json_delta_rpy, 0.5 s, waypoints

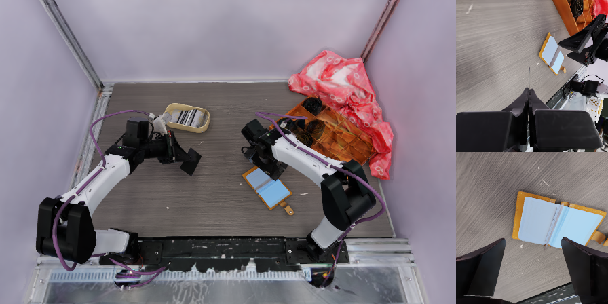R 276 -140 82, 32 -17 -93, -65 -75 -9, 88. L 285 119 148, 39 -73 -56, -24 -67 70, 1. Camera -158 -29 966, 49 1 -87, -1 -100 -2

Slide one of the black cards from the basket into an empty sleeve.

{"right": {"position": {"x": -48.8, "y": -69.4, "z": -10.7}, "rotation": {"roll": -5.1, "pitch": 3.1, "yaw": -11.7}}, "left": {"position": {"x": -0.1, "y": 0.0, "z": 0.0}, "grip": 0.00}}
